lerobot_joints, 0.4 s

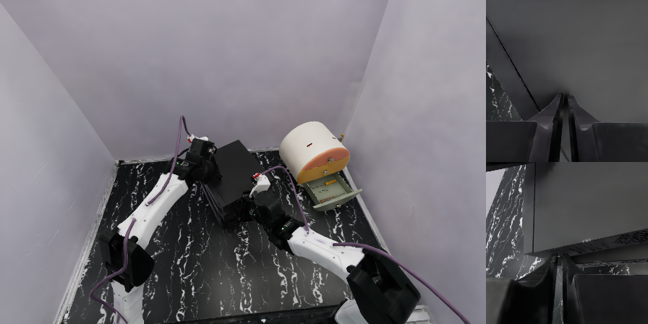R joints 35 89 51 18 -1 34, 362 -13 168, 76 56 -34, 35 -78 -51, 4. L joints -29 122 121 -47 -7 -35, 476 44 198, 66 -22 -72, 4 -95 32, 6. Camera -48 -33 873, 65 -2 -76, -7 -100 -3
{"right_j1.pos": 35.5, "right_j2.pos": 88.6, "right_j3.pos": 50.6, "right_j4.pos": 18.1, "right_j5.pos": -0.6, "right_j6.pos": 33.8, "right_grip.pos": 5, "left_j1.pos": -28.7, "left_j2.pos": 121.7, "left_j3.pos": 121.2, "left_j4.pos": -47.0, "left_j5.pos": -6.8, "left_j6.pos": -35.0, "left_grip.pos": 7}

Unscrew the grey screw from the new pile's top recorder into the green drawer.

{"right_j1.pos": 43.4, "right_j2.pos": 89.5, "right_j3.pos": 55.7, "right_j4.pos": 10.8, "right_j5.pos": 16.7, "right_j6.pos": 12.9, "right_grip.pos": 0, "left_j1.pos": -28.8, "left_j2.pos": 122.5, "left_j3.pos": 120.9, "left_j4.pos": -47.2, "left_j5.pos": -6.7, "left_j6.pos": -35.1, "left_grip.pos": 7}
